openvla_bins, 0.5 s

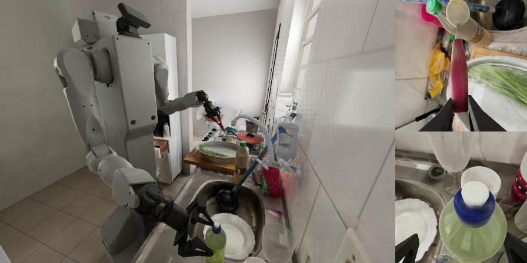R 34 306 461, 83 56 10, -12 36 -93, 89. L 140 -52 1006, 50 84 -22, -80 54 25, 15. Base. Head 24 58. Camera 601, 0 -94 -34

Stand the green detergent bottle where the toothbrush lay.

135 135 124 127 131 129 254 128 128 128 128 128 128 0 128 128 128 128 128
